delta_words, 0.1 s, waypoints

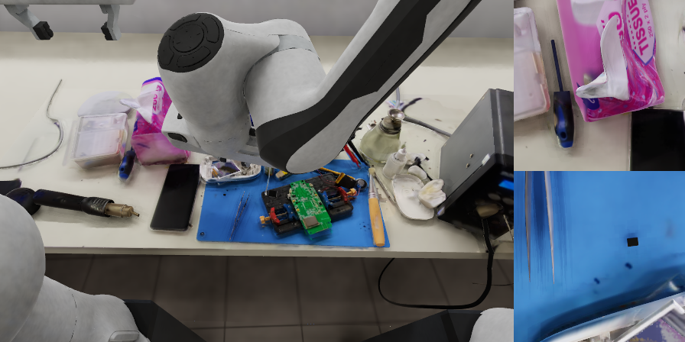R -44 406 336, 7 96 28, -97 0 25, 33. L -235 176 362, 1 100 -2, 100 -1 -3, 78. Camera 485, 0 80 60, 100 0 0

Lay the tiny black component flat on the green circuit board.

R left 14 down 6 away 1 tipnear 7 ccw 1 tipleft 2 open 1
